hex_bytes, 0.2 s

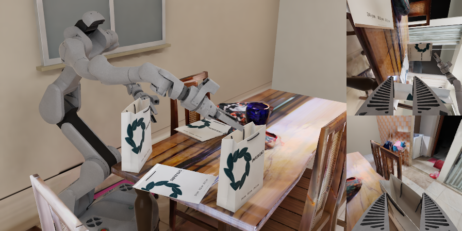R 244 513 1320, 84 53 14, 16 0 -99, 88. L -106 727 1970, 42 24 -88, 11 -97 -22, 49. Camera 845, 0 34 94, 100 0 0

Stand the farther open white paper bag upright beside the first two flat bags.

74E7FE85F7FC7F2803431800800800800800800953
